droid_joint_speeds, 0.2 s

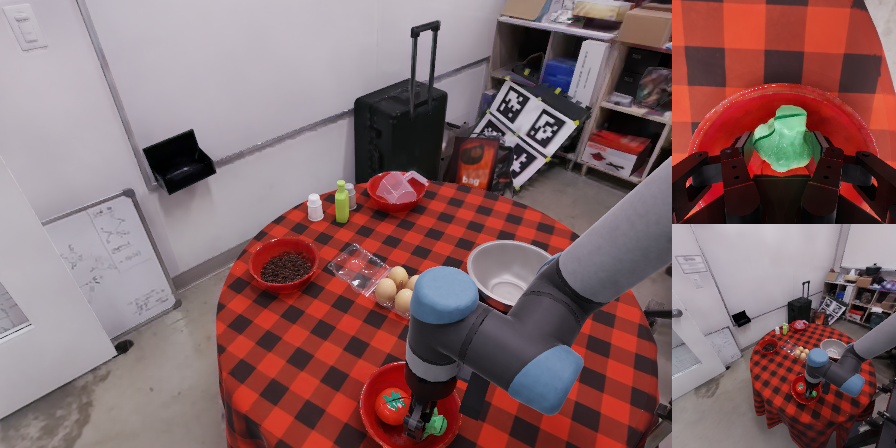R joints -173 -55 125 -160 -90 167, 459 189 41, 0 0 -100, -33 94 0, 53. Camera 266 503 712, 61 -49 -62, -65 -76 -4

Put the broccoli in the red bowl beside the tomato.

[0.00, -0.01, 0.00, 0.01, -0.01, 0.00, 0.26]
